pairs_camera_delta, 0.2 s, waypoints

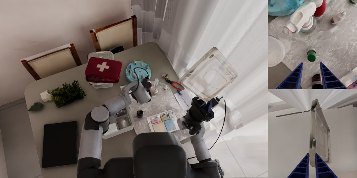R 325 45 872, 12 -50 -86, -53 -76 37, 14. L 52 61 1321, 10 12 99, 94 31 -14, 37. Camera 1320, 0 -40 -91

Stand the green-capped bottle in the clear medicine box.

R: position x=+0 y=+0 z=+0 rotation rx=+0.3 ry=+0.0 rz=-0.1 grip=-14 | L: position x=+1 y=+2 z=+12 rotation rx=+0.0 ry=+0.2 rz=+0.2 grip=-1
